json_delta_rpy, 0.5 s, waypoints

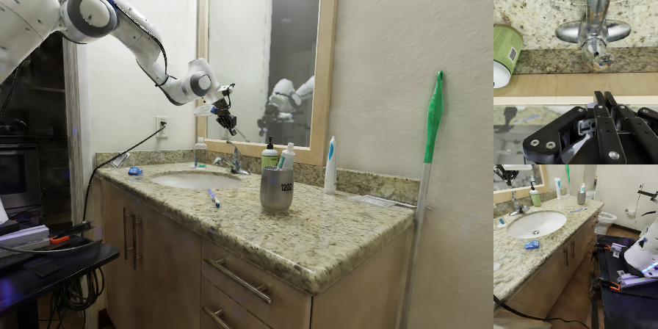R 799 -293 191, 51 -26 -82, 45 89 0, 8. Camera -279 -832 203, 91 39 -13, 40 -92 3

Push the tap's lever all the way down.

{"arm": {"position": {"x": -30.3, "y": 14.8, "z": -40.1}, "rotation": {"roll": -0.1, "pitch": 0.3, "yaw": -0.1}}}
